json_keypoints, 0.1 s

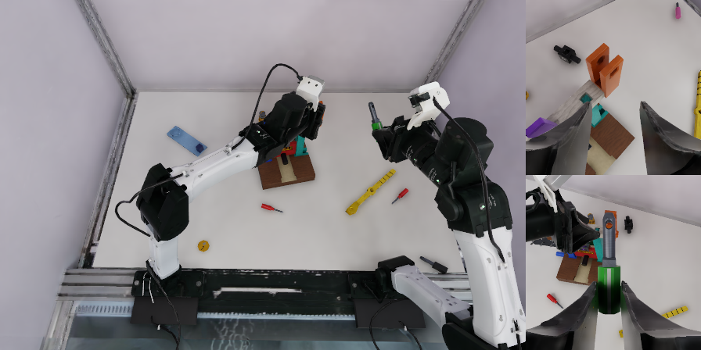R 244 -216 427, 90 38 -23, 39 -92 -2, 20. L 400 -94 281, 78 -54 -32, -56 -83 6, 42. Camera -185 27 990, 49 1 -87, 1 -100 -1
{"right": {"points": [136.4, -261.6, 453.9, 236.2, -197.5, 426.9, 251.6, -234.1, 426.2]}, "left": {"points": [306.3, -28.7, 318.4, 382.5, -119.5, 282.4, 416.8, -68.4, 278.8]}}

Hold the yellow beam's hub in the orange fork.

{"right": {"points": [136.3, -261.6, 455.4, 240.0, -205.6, 430.6, 247.9, -223.9, 430.2]}, "left": {"points": [298.7, -61.0, 307.6, 374.1, -153.3, 273.9, 409.0, -102.6, 269.7]}}
